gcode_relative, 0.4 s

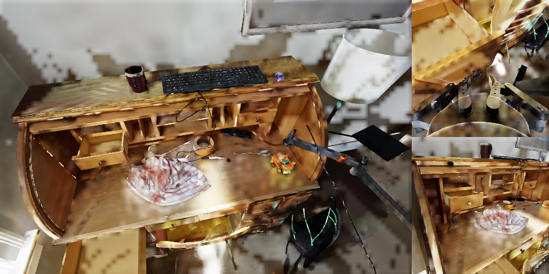R 274 312 73, 49 -33 -81, -56 -83 -1, 48. Camera 177 -14 1054, 66 -14 -74, -22 -98 -1

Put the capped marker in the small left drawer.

G91 G1 X-7.6 Y4.5 Z19.3 A0.0 B0.0 C0.0 S47.9
